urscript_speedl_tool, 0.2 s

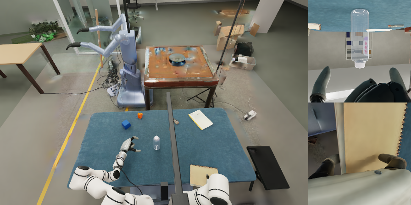R 364 1233 303, 2 87 50, 13 -50 86, 71, tips 3 86 135, -3 147 139, -16 84 83, -30 82 72, -46 85 63. L -153 1100 543, 93 24 26, -27 0 96, 92, tips 25 69 142, 32 150 143, 36 81 84, 45 81 68, 59 83 57. Camera 1236, -2 74 67, 100 3 0

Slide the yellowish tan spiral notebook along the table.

speedl(in_tool([0.002, 0.018, -0.029, -0.04, 0.00, -0.01]), a=5) # right
rq_move(104) # right
set_thumb([0.001, 0.008, -0.006]) # right
set_index([-0.002, -0.018, 0.001]) # right
set_middle([0.000, 0.000, 0.000]) # right
set_ring([0.000, 0.000, 0.000]) # right
set_little([0.000, 0.000, 0.000]) # right
speedl(in_tool([0.000, 0.000, 0.000, 0.00, 0.00, 0.00]), a=5) # left
rq_move(0) # left
set_thumb([0.000, 0.000, 0.000]) # left
set_index([0.000, 0.000, 0.000]) # left
set_middle([0.000, 0.000, 0.000]) # left
set_ring([0.000, 0.000, 0.000]) # left
set_little([0.000, 0.000, 0.000]) # left
